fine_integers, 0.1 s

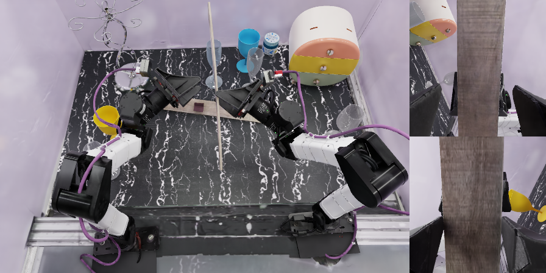R 318 -17 284, 62 74 25, 39 -1 -92, 69. L 358 51 297, 57 -79 22, -37 0 93, 89. Camera -174 47 962, 47 -1 -88, -8 -100 -3
31792,-1694,28366,-13390,2633,-8530,6864,35771,5074,29672,13715,2148,7805,8930

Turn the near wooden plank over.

31801,-1689,28325,-13406,2642,-8521,5060,35831,5050,29760,13642,2084,7999,8943
